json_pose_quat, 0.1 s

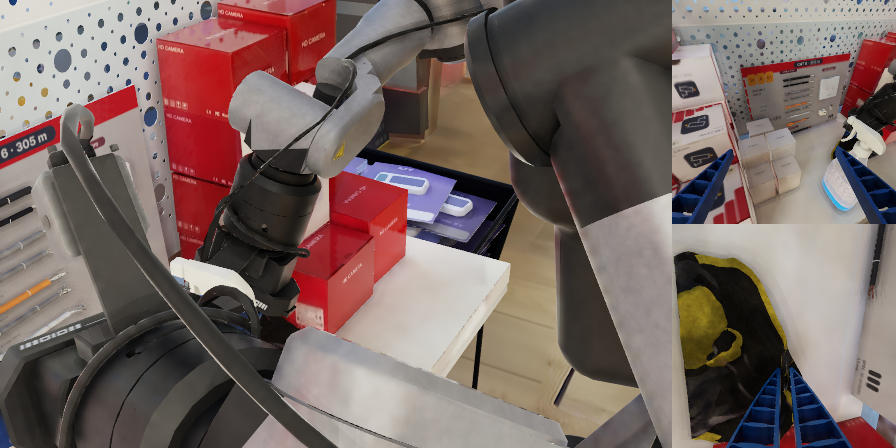R 396 67 43, 27 15 -95, 96 8 29, 9. L 244 407 317, 88 -38 -26, -39 -92 2, 101. Camera -98 685 616, 43 -76 -48, -87 -49 0
{"right": {"position": [0.396, 0.067, 0.043], "rotation": [0.051, 0.663, 0.732, 0.149], "gripper": 0.009}, "left": {"position": [0.244, 0.407, 0.317], "rotation": [0.131, 0.780, -0.152, 0.592], "gripper": 0.101}}

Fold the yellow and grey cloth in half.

{"right": {"position": [0.398, 0.067, 0.036], "rotation": [0.055, 0.665, 0.730, 0.150], "gripper": 0.000}}
